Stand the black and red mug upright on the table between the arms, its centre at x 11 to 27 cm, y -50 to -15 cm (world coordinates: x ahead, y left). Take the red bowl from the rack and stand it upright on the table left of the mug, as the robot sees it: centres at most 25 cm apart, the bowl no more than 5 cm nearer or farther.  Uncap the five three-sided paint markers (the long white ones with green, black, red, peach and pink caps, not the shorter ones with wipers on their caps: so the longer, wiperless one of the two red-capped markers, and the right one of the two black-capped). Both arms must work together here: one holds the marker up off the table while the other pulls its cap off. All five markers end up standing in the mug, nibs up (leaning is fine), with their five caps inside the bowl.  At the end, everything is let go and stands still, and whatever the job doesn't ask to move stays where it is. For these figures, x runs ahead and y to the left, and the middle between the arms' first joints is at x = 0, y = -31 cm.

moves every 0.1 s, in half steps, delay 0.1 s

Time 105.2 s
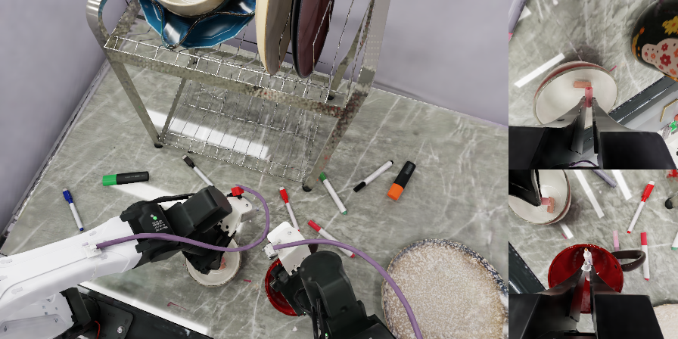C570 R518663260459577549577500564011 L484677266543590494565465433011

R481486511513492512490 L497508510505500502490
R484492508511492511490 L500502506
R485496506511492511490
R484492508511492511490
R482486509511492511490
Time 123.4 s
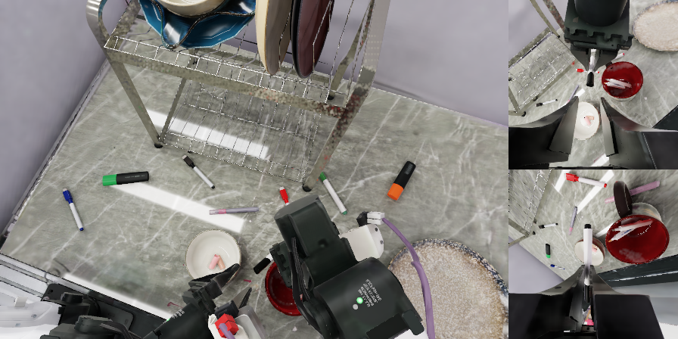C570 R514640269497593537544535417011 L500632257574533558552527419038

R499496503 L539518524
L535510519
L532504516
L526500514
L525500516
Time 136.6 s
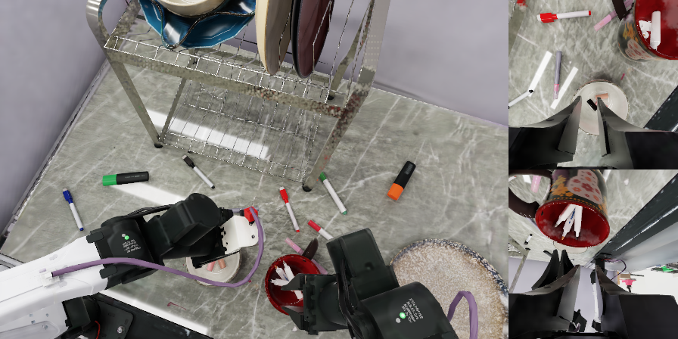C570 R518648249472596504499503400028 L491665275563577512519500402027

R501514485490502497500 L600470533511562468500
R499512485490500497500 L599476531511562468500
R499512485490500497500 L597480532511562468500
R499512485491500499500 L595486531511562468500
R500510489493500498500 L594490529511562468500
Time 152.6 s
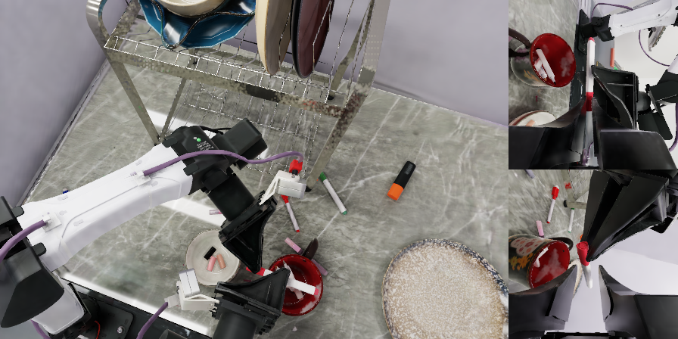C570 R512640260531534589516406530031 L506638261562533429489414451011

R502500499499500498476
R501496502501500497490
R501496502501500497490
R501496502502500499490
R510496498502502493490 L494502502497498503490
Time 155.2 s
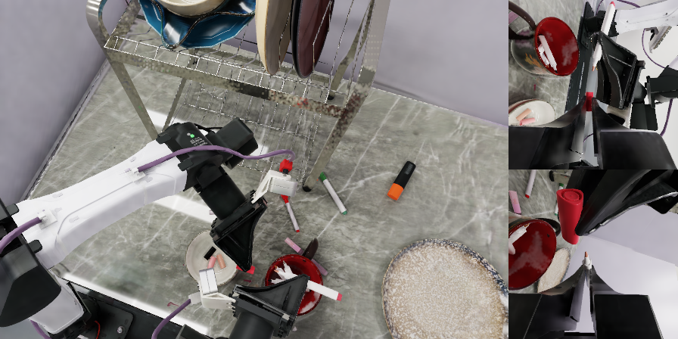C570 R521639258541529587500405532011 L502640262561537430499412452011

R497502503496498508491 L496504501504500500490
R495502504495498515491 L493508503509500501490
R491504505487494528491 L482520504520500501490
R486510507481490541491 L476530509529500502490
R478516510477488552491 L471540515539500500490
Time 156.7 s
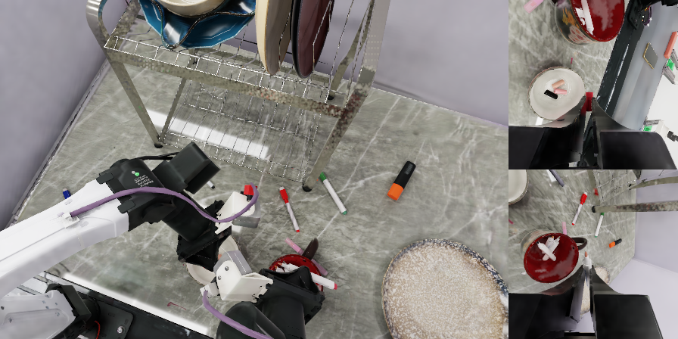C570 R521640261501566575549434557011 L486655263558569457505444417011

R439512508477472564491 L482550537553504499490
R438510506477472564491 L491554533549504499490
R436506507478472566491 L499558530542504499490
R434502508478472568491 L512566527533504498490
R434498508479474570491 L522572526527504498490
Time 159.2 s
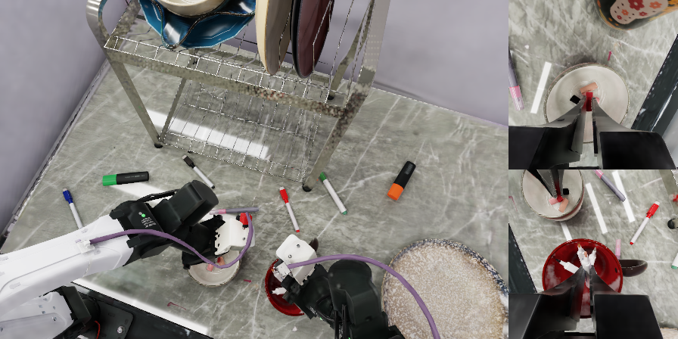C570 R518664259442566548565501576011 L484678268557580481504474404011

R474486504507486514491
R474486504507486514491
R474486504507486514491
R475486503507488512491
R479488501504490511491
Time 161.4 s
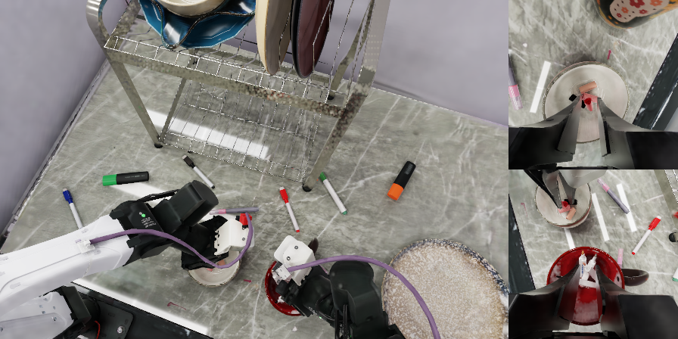C570 R515662260436560547560502580027 L484678268557580480504473404028

hold
R504482499 L501490502
R507466495 L499482503
R516436496 L495464504
R522406500503500501500 L494444507
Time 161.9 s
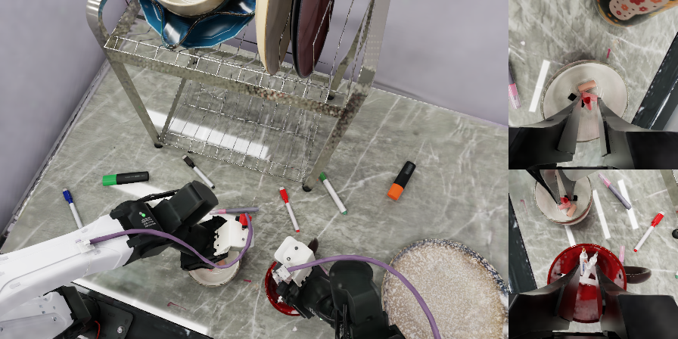C570 R516662258437562546560503580027 L483678267556580480504473404028

R537402518503502501500 L494434507
R546418525496500501500 L492432507502502495500
R550444526490498502500 L488440507
R551462528485496501500 L487454505
R548466531484494502500 L488462502
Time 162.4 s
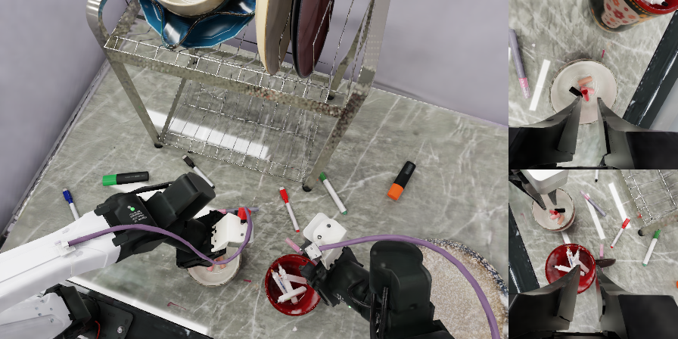C570 R525646266440562551566501575027 L483669268556581480505473404028

R549462535484494502500 L490464502502504495500
R533468526488494502500 L494470502502504493500
R533470526489494504500 L497472503504504492500
R534474528487494505500 L501476504504504492500
R544468543485498506500 L502478506504504492500
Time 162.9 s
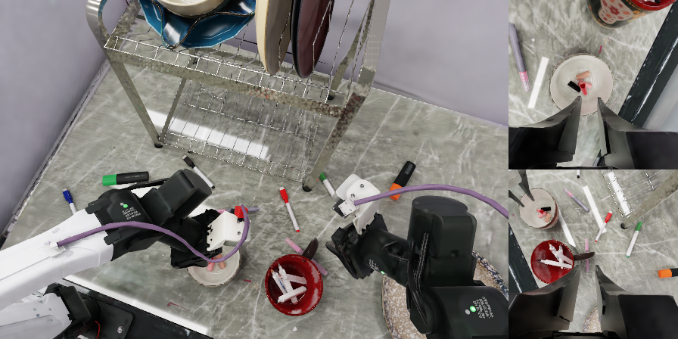C570 R536640275443567548568506573027 L481666267554581479506471404028

R537472535489498504500 L505478507505504490500
R533480532487498505500 L505480507505504490500
R532484533485498506500 L504482505505502492500
R540480549483500506500 L503486503504502494500
R534486539486500507500 L503494503
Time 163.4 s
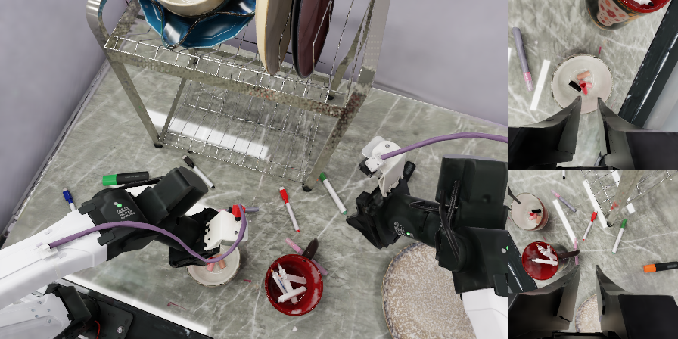C570 R546636286445570545571511569027 L481664268556580480504473404028

R531498537482502509500
R525508538479504508500
R529510555478506508500
R522512541481506507500
R515530533478508508500
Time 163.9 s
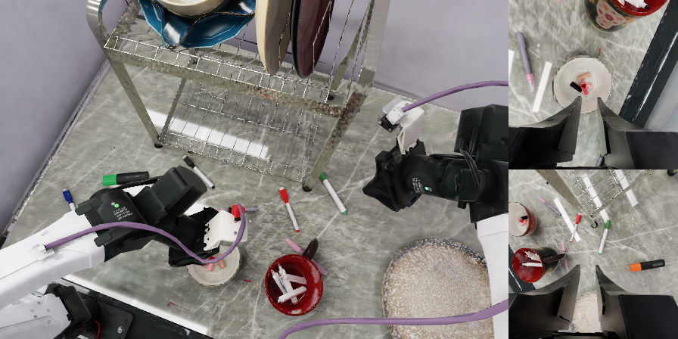C570 R554637300447574542574517565027 L481663268557579480503474404028

R507542529475512507500
R506550545473514508500
R505546537477512507500
R497556525477512507500
R487560516477514507500
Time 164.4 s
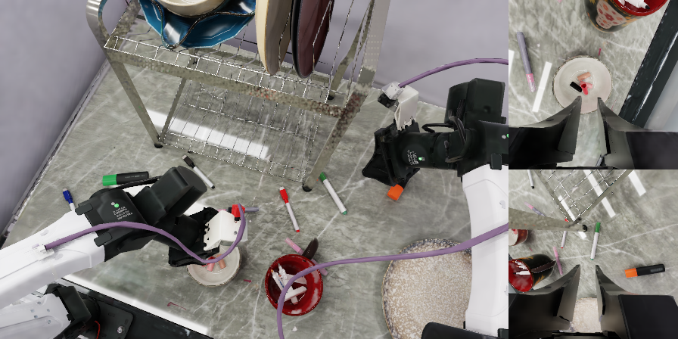C570 R557646309447577536577526558027 L481663268557579480503474404028

R481564524481514505500
R485554527485512506500
R474558529489510504500
R469550526493508503500
R469544526495508504500
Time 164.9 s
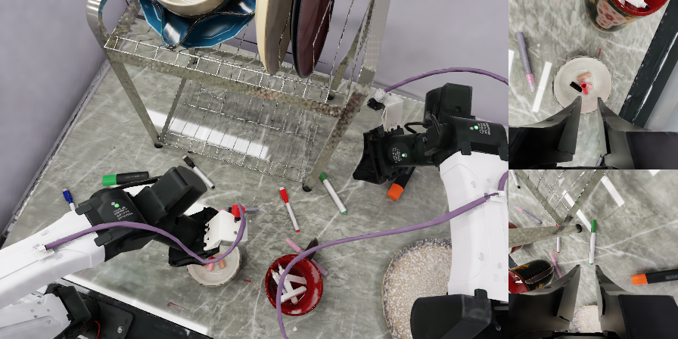C570 R556659312448580530581534548027 L481663268557579480503474404028

R470546522495506504500
R474552516491506505500
R478548510491506504500
R479542506493504503500
R478534504493504503500
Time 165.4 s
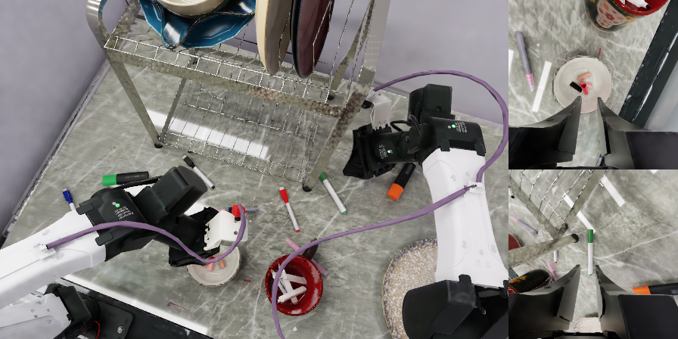C570 R554665316449580530582536544027 L481663268557580480503474404028

R477530502495502504500
R480530503495502504500
R479532501493502505500
R479532501493502503500
R480528499493500503500
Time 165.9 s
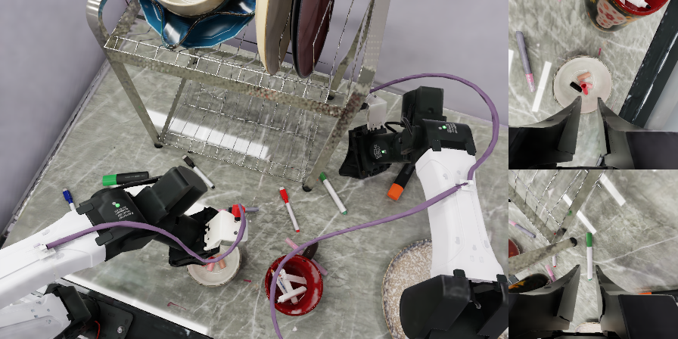C570 R552668317449581530583537542027 L481663268557580480503474404028

R482522498
R484514497
R487508499
R487506499
R487508499
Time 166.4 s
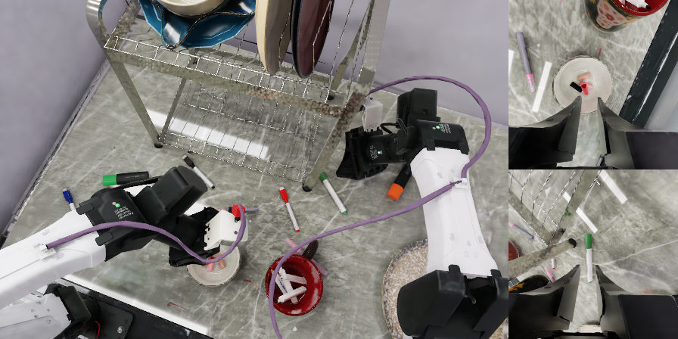C570 R551670317449581529583538541027 L481663268557579480503474404028

R489506500
R494504500
hold
hold
hold
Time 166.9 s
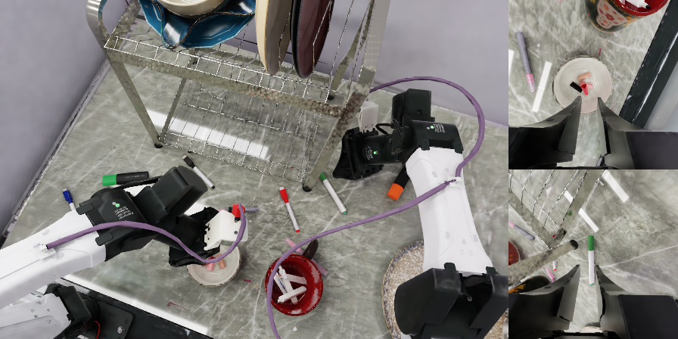C570 R550671317449581527583539541027 L481663268557579480503474404028

hold
R495504504
R489512506503502501500
R479528512
R471540513501504502500
R473530512
R477530513
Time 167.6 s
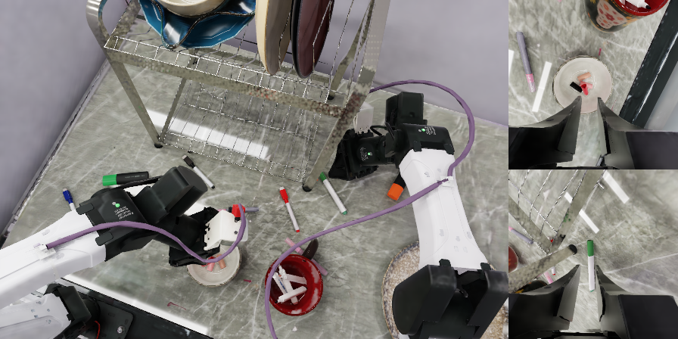C570 R547675318448581528583539540027 L481663268557579480503474404028

R485530512
R488532509500504500500
R489532506
R491528504
R491524505
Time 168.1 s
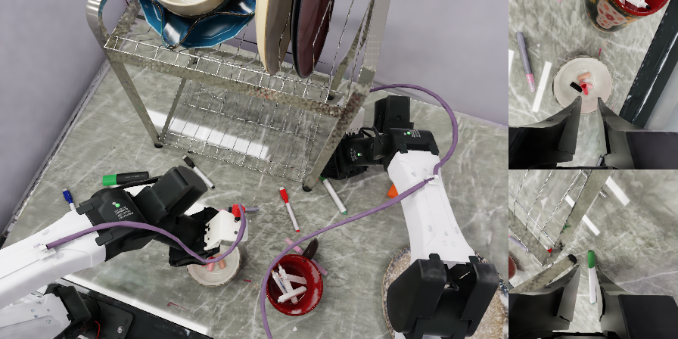C570 R544679320448580529583540539027 L481663268557579480503474404028

R495524504
R494526502
R497524499
R497518499
R499512498
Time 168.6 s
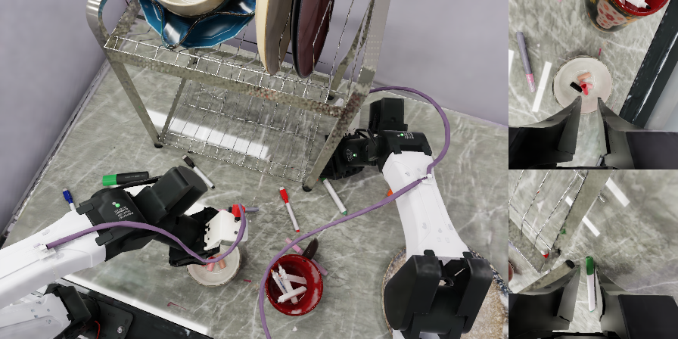C570 R543682321448580530583540539027 L481663268557579480503474404028

R499510498
R500508496
R500508496
R500508496
R501504497
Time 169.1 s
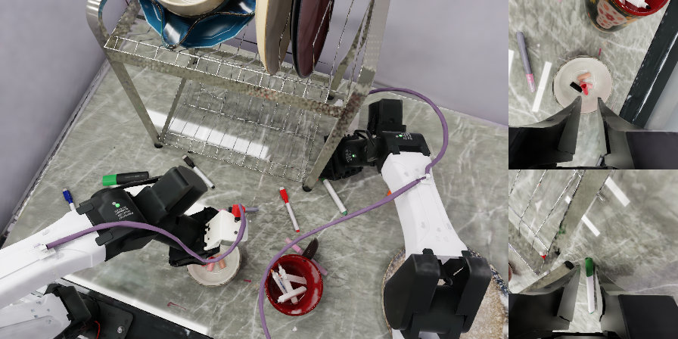C570 R543683321448580530583540539027 L481663268557579480503474404028

R501504497
R501504497
R501506497501500497473 L499500498498500501510
R501506497499500498473 L499500498498500501510
R499504498499500498483 L499500498498500501508
R499504496499500498490
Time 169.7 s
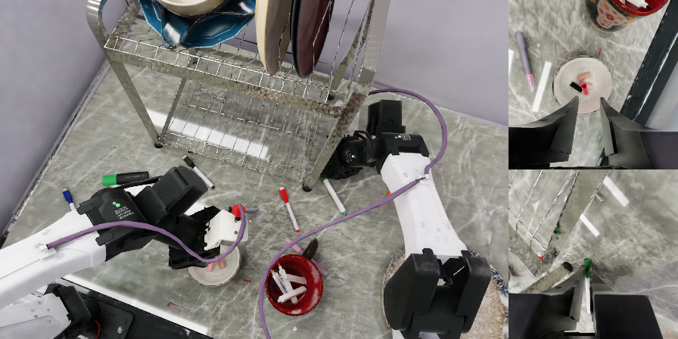C570 R543684321448580530584539538011 L481664268557580480503474404037

R499504496499500498490
R500506496499500498490
R499492496 L508490493500494496500
R499480498 L518480485500488489500
R500454496 L534466470501478480500
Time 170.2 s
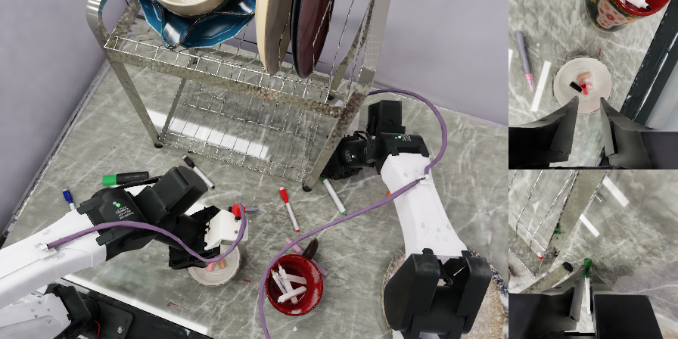C570 R543684321449580531584539538011 L481664268557579480505473404037

R502428495 L546454457503468473500
R514416480497502503490 L556450451504462466500
R525408469497504510490 L563452457503456463500
R531410441496506517490 L562464470500452461500
R529398425496506523490 L561470479500452461500
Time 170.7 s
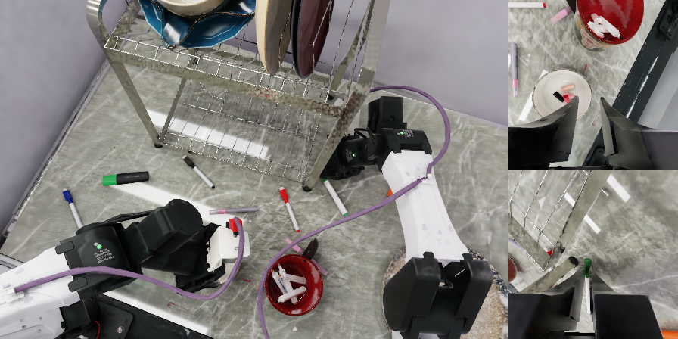C570 R543680318449582527584540536011 L488658258570571490516471405037

R527398434500506523490 L551472494501458468500
R512390442508504527490 L549468499502460465500
R496396439509500531490 L548466501501462463500
R488406434508498531490 L542468499501464463500
R481400439510496533490 L541466495501466463500
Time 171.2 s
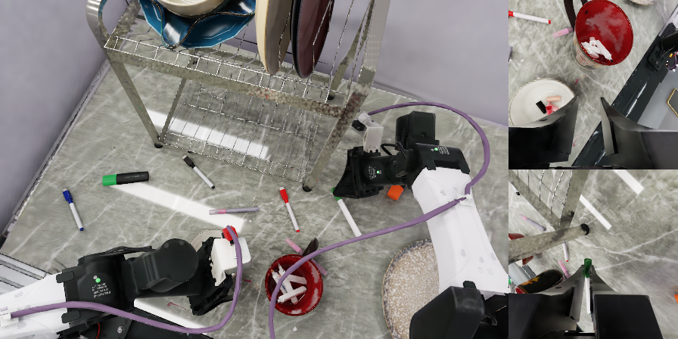C570 R547671304443578524581550529011 L495658254579561504531467411037

R473394440515494533490 L542460497502466459500
R476398441515494533490 L539460500502466461500
R470398438515492535490 L535456502501466457500
R463398441517490534490 L534452504498464456500
R462408444515490533490 L530452506499466458500
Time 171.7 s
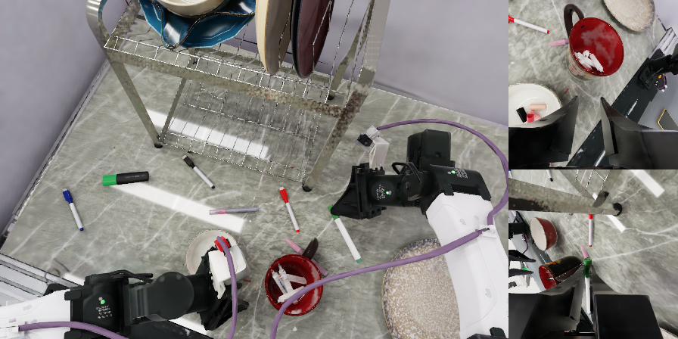C570 R542661292432569524573561531011 L500658251585550516539461417037

R457408442515488535490 L526450505496466456500
R450406440517486534490 L524446506495464453500
R454416447515488533490 L519452506495468459500
R448414447516484532490 L515450507495466457500
R437412447517480534490 L514448510493464453500
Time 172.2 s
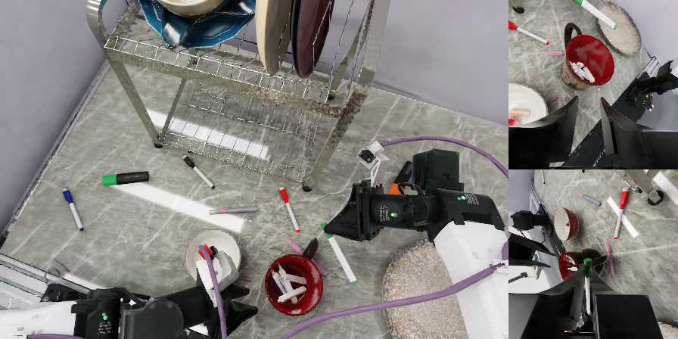C570 R536652281422559523563569535011 L503654249589536528544451425037

R442424453516482530490 L510458509493468460500
R435422452516480530490 L504458509491466459500
R431420453516478532490 L502448512489464455500
R444428464515480529490 L500452511492470460500
R435426464515478529490 L495454510489468459500
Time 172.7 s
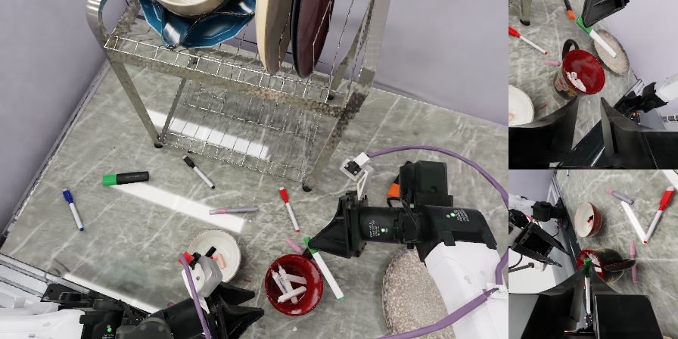C570 R526645273414549516551575543011 L505650248589521541544440434037

R430426467517476528490 L490452514486466458500
R442434471515480524490 L490460512489470464500
R431432470516476526490 L485460512486470463500
R430432473514474527490 L482458515485468461500
R438438478511478524490 L482464513485472465500
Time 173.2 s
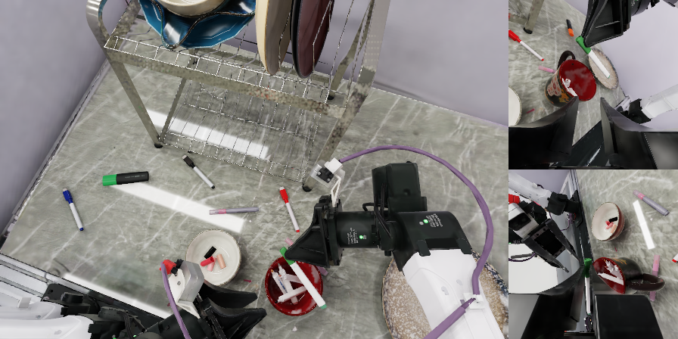C570 R515641268409541507538576553011 L505646248585508552542429444037

R437440479510476522490 L481468511485474467500
R445440489512480521490 L477468513486474469500
R447442496512480521490 L478472510488476473500
R451446499510482520490 L478478508489480476500
R460452502507486519490 L480482510490482480500
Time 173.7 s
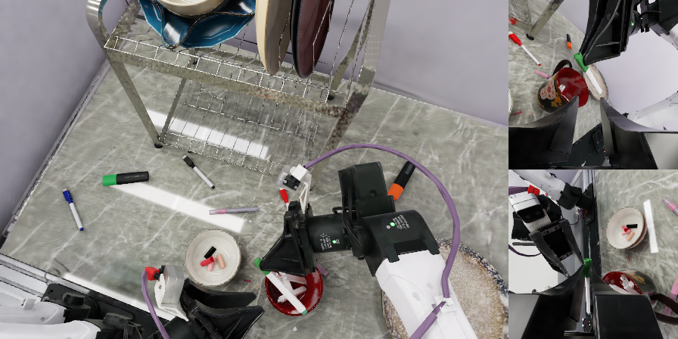C570 R504638264407537495527576560011 L503641249578500562536419454037

R469456503506488517490 L478486510489482481500
R473454502506490517490 L479488508489482483500
R474454504506490517490 L479488506489484483500
R473454502506490517490 L479490506489484483500
R475456503506490515490 L479490506489484483500
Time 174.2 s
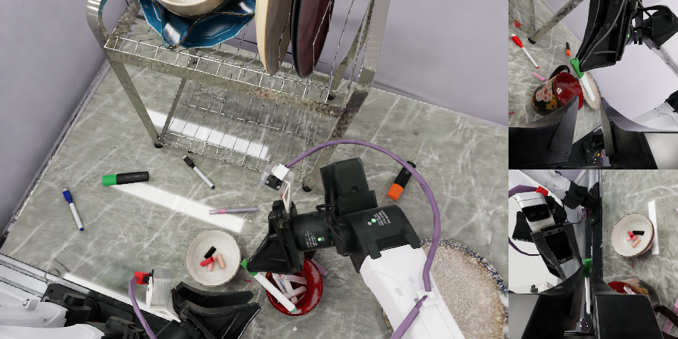C570 R499637263407535491522575562011 L502639250573496569532414461037

R481456505506492515490 L478492504489484483500
R487456505506494515490 L476492505489484483500
R493458503503496514490 L479494506491486486500
R494460502503496514490 L482496504495490491500
R494460502503496514490 L484498504496494495500
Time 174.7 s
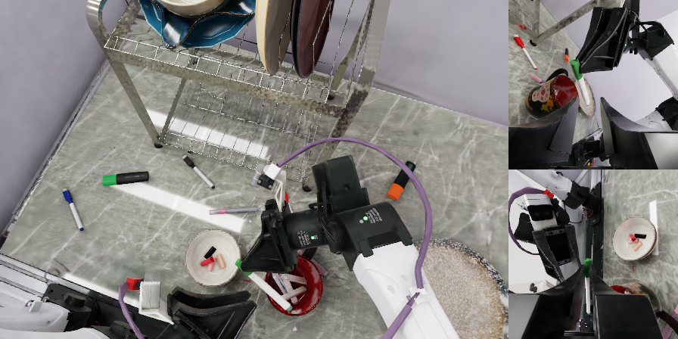C570 R497637264407535489521575563011 L500637251567493574527409468037

R494460502503496514490 L489502500
R494464502503498514490 L491504499
R497474499500498511491 L491504499
R499486498 L491504499
R502492499 L493502498
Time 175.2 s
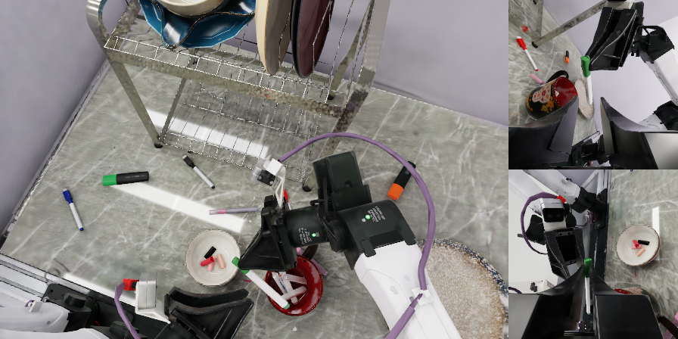C570 R496632264405530488515575564011 L499637251565493576526408469037

R503496501
hold
hold
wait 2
L511496507
L521496511
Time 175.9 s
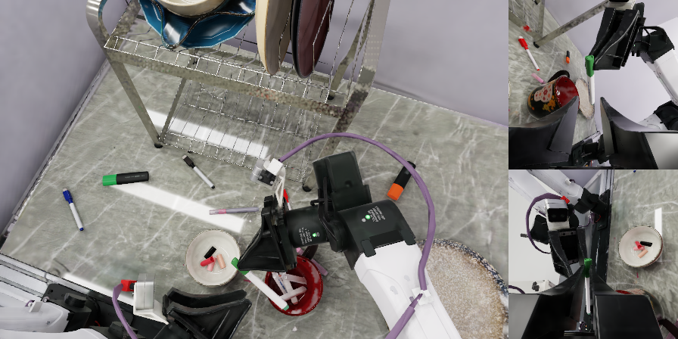C570 R495632264405528487514576564011 L498638251565493576526408470037

L530496517
L537496520
L542496514
L542500510501506502500
L538502505501506504500
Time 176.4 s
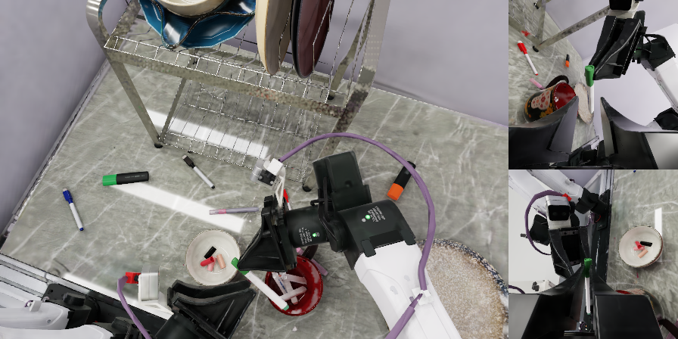C570 R495632264405528487514576564011 L500637255563493578525408471037

L534502504501506504500
L533500507501506504500
L531500510501506504500
L531500508
L529500502501506502500
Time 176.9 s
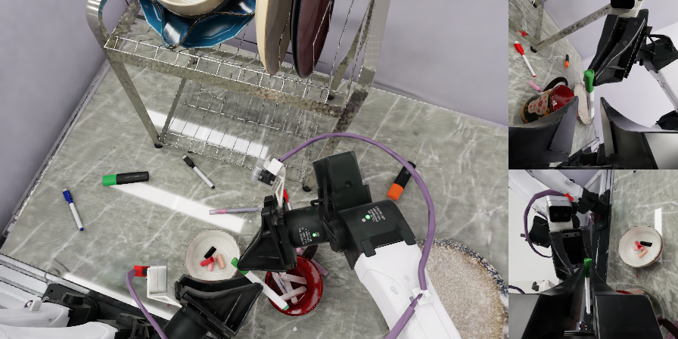C570 R495632264405528487514576564011 L503637257563493577526408471037

L525502497
L523500498
L519500499
L519498499
L517498500
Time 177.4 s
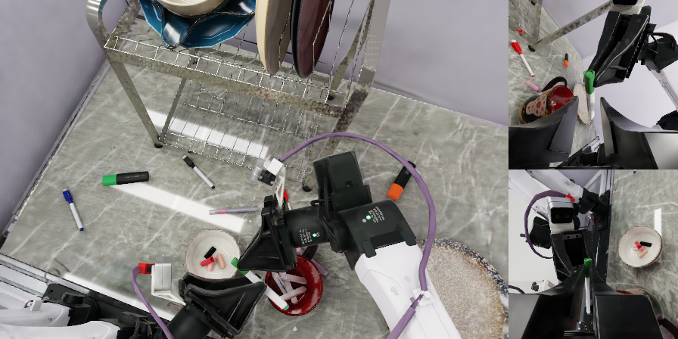C570 R495631264405528487514575564011 L504637257564494576525408471037

L510500498
L504502499
hold
hold
hold
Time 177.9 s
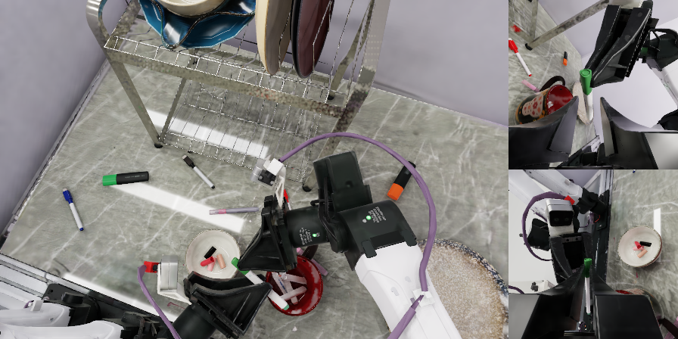C570 R496631264405529488514575565011 L506637257566494575526408470037

hold
L498500501500498500463
L498500501500498500463
L498500501500498500475
L498498501500498500490
L498498501500498500490
